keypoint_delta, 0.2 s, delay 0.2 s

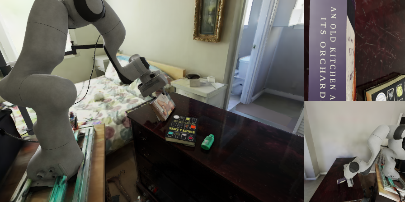R 24 434 914, 52 81 -26, 73 -58 -35, 67. Camera 557, -2 46 89, 100 5 0

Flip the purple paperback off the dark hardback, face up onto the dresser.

R464545519519494491515474493
